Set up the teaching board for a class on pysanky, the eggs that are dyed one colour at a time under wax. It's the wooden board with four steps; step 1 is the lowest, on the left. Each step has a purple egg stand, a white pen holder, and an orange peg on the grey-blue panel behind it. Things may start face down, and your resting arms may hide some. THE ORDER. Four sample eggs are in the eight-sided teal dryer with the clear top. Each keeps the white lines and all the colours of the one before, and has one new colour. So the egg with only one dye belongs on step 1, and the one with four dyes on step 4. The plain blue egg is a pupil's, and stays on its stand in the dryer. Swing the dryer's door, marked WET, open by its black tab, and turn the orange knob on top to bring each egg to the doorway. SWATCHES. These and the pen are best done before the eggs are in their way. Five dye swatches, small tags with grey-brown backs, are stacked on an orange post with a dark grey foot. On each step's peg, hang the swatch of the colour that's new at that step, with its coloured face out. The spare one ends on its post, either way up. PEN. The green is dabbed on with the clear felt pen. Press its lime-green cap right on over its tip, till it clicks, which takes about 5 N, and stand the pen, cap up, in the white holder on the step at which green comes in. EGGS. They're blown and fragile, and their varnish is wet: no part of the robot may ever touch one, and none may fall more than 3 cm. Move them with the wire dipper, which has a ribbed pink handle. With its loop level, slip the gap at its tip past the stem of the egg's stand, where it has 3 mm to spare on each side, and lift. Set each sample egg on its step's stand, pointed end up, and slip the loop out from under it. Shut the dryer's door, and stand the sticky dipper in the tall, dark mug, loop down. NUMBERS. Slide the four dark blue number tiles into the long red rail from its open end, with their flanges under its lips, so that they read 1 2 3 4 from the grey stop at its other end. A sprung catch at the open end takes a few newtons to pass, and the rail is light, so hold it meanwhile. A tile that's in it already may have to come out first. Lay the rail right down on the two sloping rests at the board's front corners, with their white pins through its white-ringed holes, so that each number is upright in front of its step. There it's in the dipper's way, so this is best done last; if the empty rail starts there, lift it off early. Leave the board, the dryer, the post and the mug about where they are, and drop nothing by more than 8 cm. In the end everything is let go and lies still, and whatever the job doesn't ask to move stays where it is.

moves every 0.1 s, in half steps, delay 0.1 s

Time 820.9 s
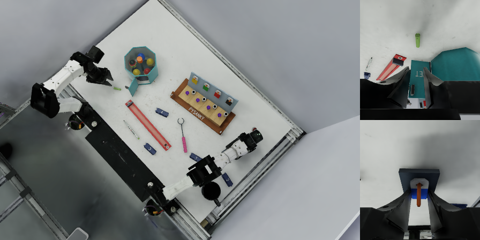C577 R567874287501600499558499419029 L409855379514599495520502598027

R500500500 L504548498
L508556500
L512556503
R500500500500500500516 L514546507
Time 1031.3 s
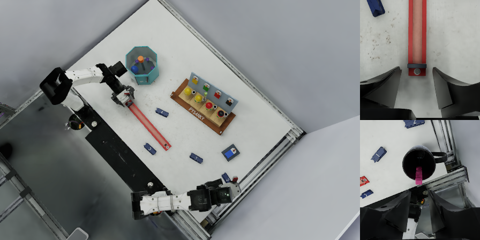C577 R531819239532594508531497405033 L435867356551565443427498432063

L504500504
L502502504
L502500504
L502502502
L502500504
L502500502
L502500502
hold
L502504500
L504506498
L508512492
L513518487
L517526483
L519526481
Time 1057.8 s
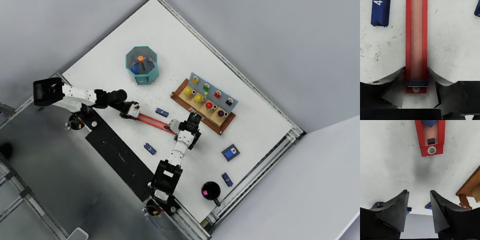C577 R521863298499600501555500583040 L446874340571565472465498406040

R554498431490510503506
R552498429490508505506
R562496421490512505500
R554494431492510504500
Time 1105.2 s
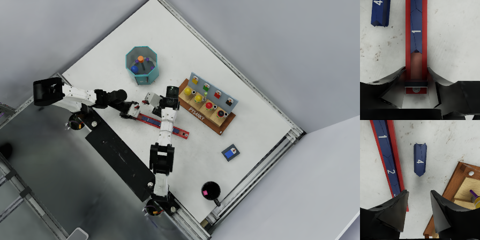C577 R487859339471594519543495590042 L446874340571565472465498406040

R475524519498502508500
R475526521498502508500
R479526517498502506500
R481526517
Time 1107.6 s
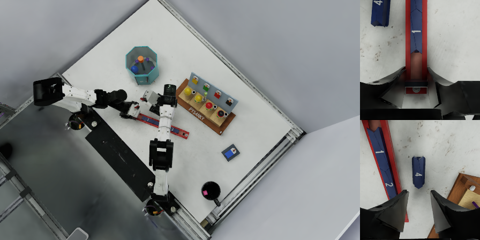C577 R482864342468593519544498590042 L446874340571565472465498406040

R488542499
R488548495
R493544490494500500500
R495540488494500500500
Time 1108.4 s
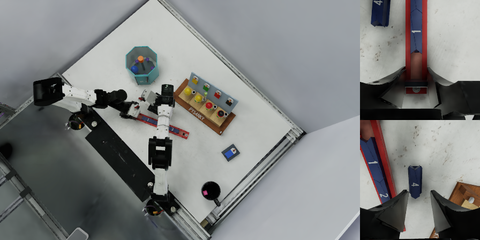C577 R479869345468592521544495590042 L446874340571565472465498406040

R495536486492500500500
R497532486492500500500
R499528484492500500500
R501524484494500500500
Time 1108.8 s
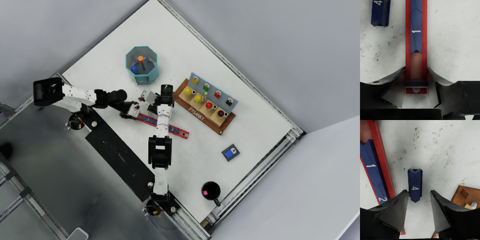C577 R479871346467592520544496590042 L446874340571565472465498406040

R501522484494500500500
R501522482494500500500
R501522482492500500500
R501518484494500500500
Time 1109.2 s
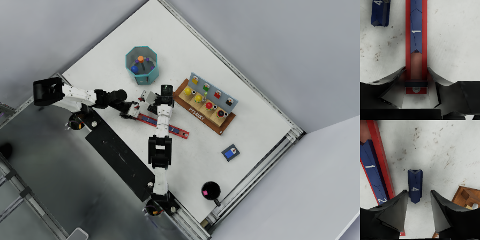C577 R479872345467592520544496590042 L446874340571565472465498406040

R501510490
R500508492
R502502498
R502498502
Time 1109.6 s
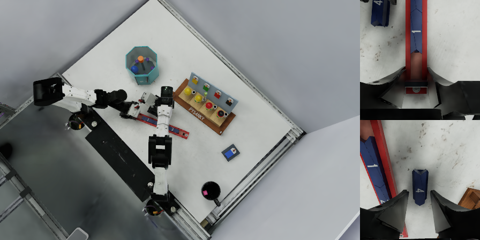C577 R478874343467593517544499590042 L446874340571565472465498406040

R502496504
R502496504
R502496502
R502496502
R502496502
R502496502
R502496502
R502496502
R502498502
R502498502
R502498502
R502496502
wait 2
R502498502500500500460
R502498502500500500460
R502498502500500500473
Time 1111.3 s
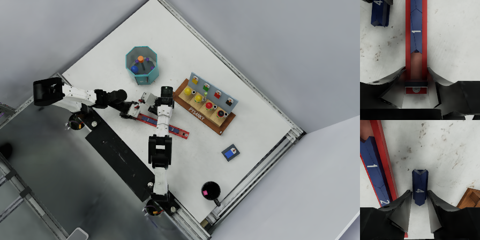C577 R479874343467593517544499590028 L446874340571565472465498406040

R502498502500500500482
R502498504500500500482
R500498504500500500482
hold
R500504496
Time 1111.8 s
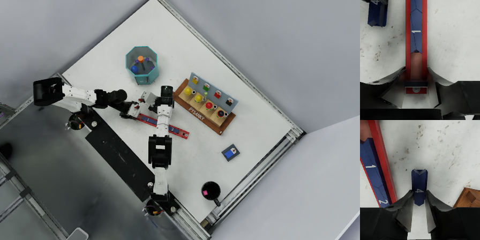C577 R479873344467593519544497590019 L446874340571565472465498406040

R500506494
R500504494
R498504496
R500504496
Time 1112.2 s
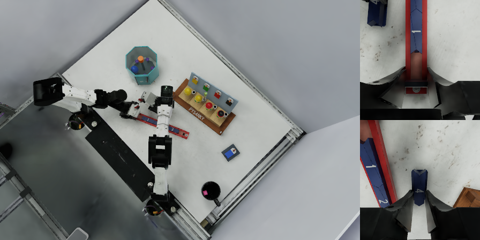C577 R479873344467593519544497590019 L446874340571565472465498406040

R500500498
R500494498
R502484498
R506474496
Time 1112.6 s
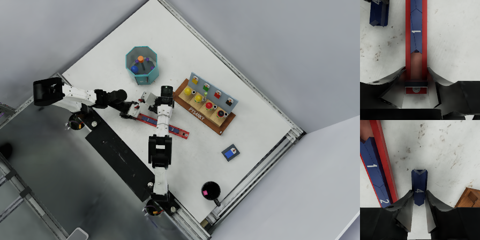C577 R479873344467593518544498590019 L446874340571565472465498406040

R519464485
R531456476
R550450461504496498490
R567440447506496498490
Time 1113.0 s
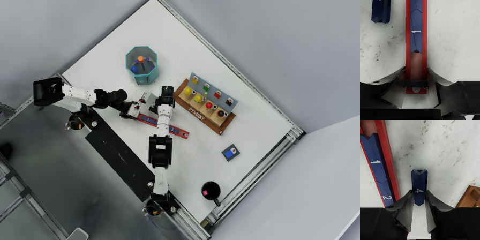C577 R480872342467593515544501590019 L446874340571565472465498406040

R557444451506494498490
R555452443506494498490
R553468439504490498490
R560478427500490500490
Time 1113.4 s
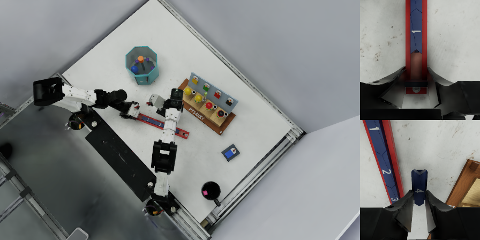C577 R490866336469593517544498590019 L446874340571565472465498406040

R570474425502492500490
R572472428504492500490
R566472425504490500490
R541474444504488500490
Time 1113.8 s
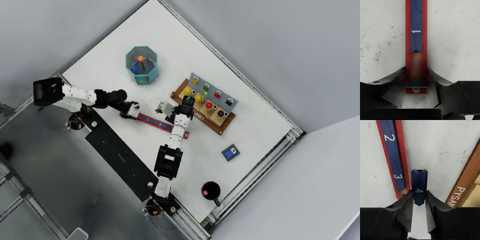C577 R502865327469594516544499590019 L446874340571565472465498406040

R539478444504488500490
R541482440502488500490
R548484432500490500490
R552486433502492500490
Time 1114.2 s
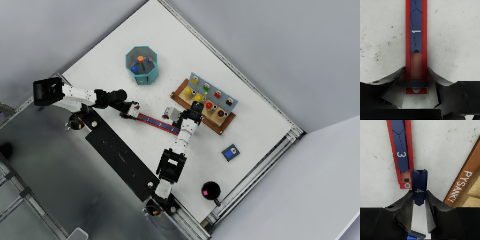C577 R511864320469594515541498591019 L446874340571565472465498406040

R541492438502492500490
R529496445500490500490
R512494461500490500490
R508498466500492500490
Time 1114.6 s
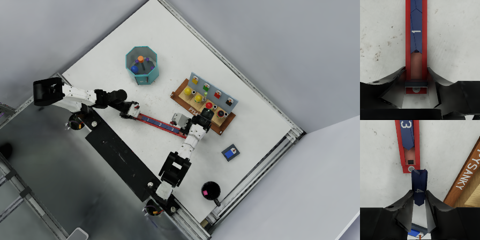C577 R519864313469594516540498592019 L446874340571565472465498406040

R504502466500492500490
R506506464
R506502470
R501502480
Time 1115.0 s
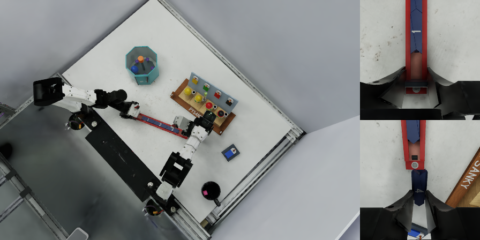C577 R520866310468594514538499593019 L446874340571565472465498406040

R497504486
R495510488
R495508490
R494508492
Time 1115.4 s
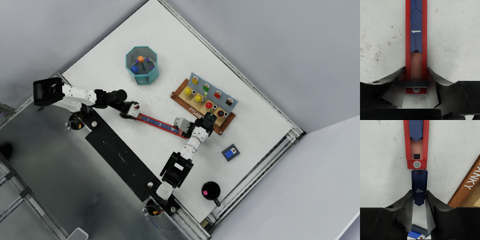C577 R520867309467594514537499593019 L446874340571565472465498406040

R496504492
R495502490
R495498490
R495498490
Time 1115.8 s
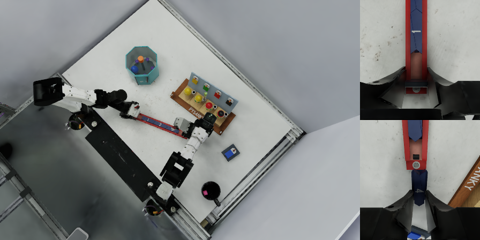C577 R521868310468594515537498593019 L446874340571565472465498406040

R495498490
R495496490
R495496490
R498492496
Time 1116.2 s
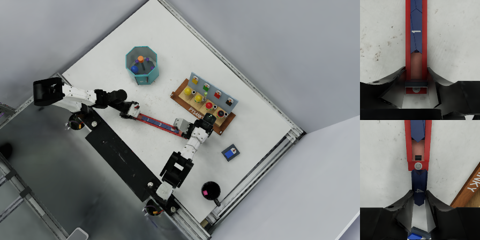C577 R520869309467593514537499593019 L446874340571565472465498406040

R502490500
R502494500
hold
hold
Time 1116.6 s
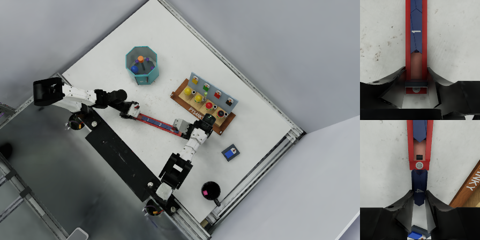C577 R520868308468594515536498593019 L446874340571565472465498406040

hold
R500504500
R500508500
R498516500500502502490
R498522500502502504490
R498522500
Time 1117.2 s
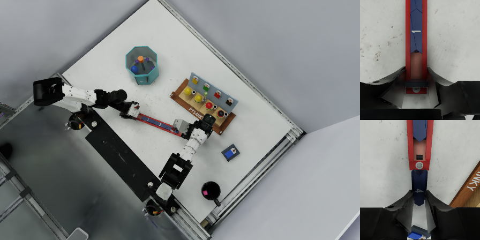C577 R520869308468594515536498593019 L446874340571565472465498406040

R498518502
R500514504
R500510504
R498508502500502506490
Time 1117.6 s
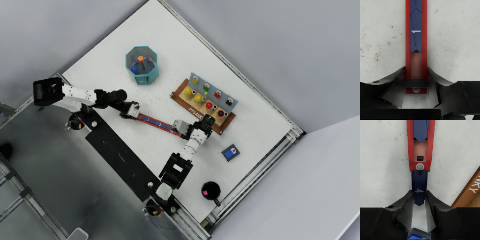C577 R520870308469594515536497593019 L446874340571565472465498406040

R498508502500502506490
R498508500500502506490
R496508500500502506490
R496510502500500506490
R494512502
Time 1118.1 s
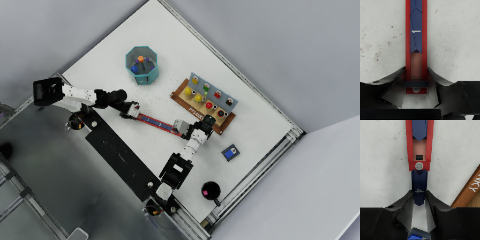C577 R520870308469594516537497593019 L446874340571565472465498406040

R494514502
R494512504
R492508506
R488508505
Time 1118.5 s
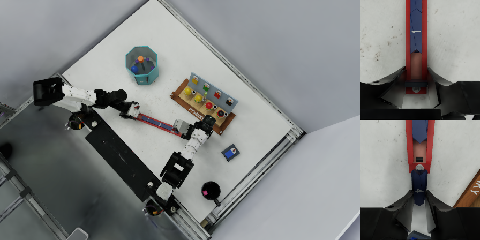C577 R520871308467593516537497593019 L446874340571565472465498406040

R482508505
R478506505
R480504505
R478502507
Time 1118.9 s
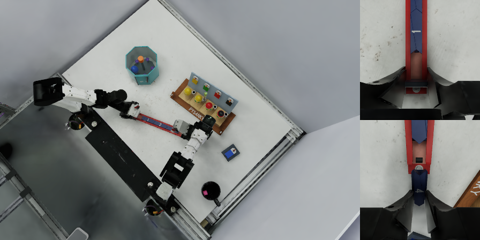C577 R519872309467593516537497593019 L446874340571565472465498406040

R482502505
R484502503
R486500503
R486500503
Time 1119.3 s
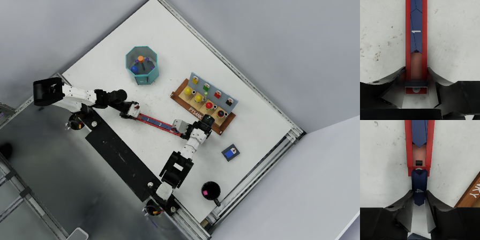C577 R519872309467593516536497593019 L446874340571565472465498406040

R486500503
R486500503
R488500503
R488500503
R488500503
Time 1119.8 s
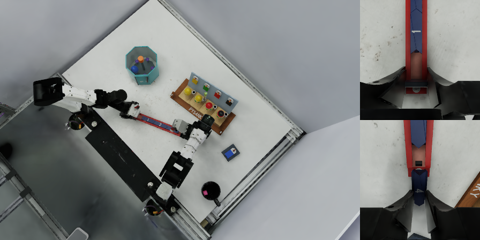C577 R518872309467593516538497593019 L446874340571565472465498406040

R490500501
R490500501
R492500500
R492500500
R496500500
R498498498
R502496496500498504490
R508494494
R510492493
R512490493502498506490
R514490491502498506490
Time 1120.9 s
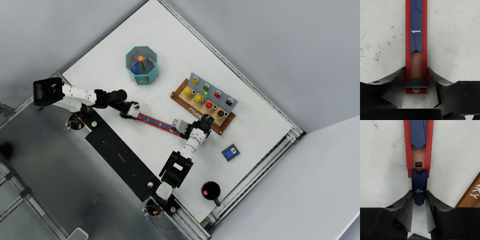C577 R518872309466593516537498593019 L446874340571565472465498406040

R516490493
R518490495
R516492497
R516492499
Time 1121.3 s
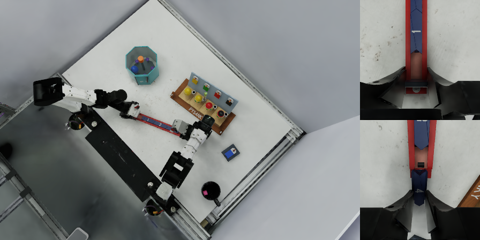C577 R517872309464592516537498593019 L446874340571565472465498406040

R516492499
R516492499
R516492499
R512494501
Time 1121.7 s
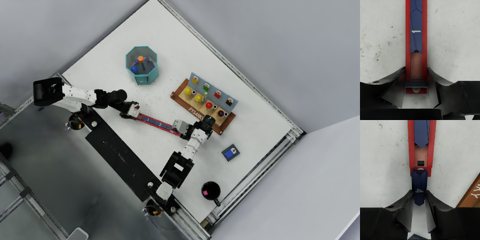C577 R518872309464592516537498593019 L446874340571565472465498406040

R504498498
hold
hold
hold
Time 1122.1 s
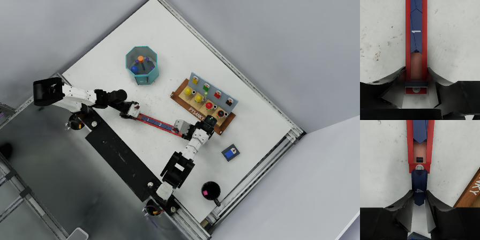C577 R519871308464592516536498593019 L446874340571565472465498406040

hold
R500502500
R500504500
R498508502500502498490
R498512502
R494512504
R490512503
R484512503
R480512503
